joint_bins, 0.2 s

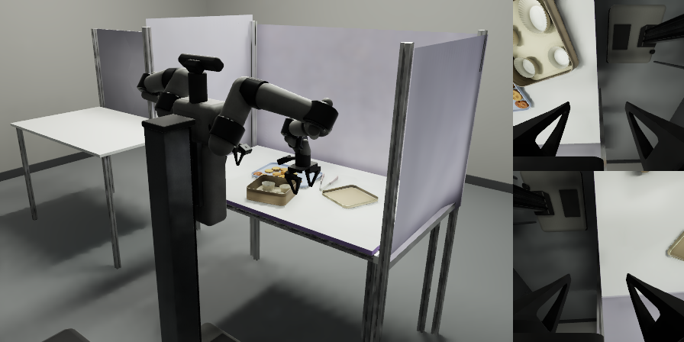R joints -55 73 -75 -141 -7 59 -57, 354 -192 161, 2 -3 -100, 100 -2 3, 89. L joints -54 73 -74 -142 -7 58 -59, 345 179 162, -1 0 -100, -100 0 1, 89. Torso joints 640. Base. Camera -971 -1144 819, 70 63 -34, 67 -75 0

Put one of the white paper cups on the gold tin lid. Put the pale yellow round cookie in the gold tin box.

128 128 128 128 128 128 128 253 128 128 128 128 128 128 128 252 128 136 130 128
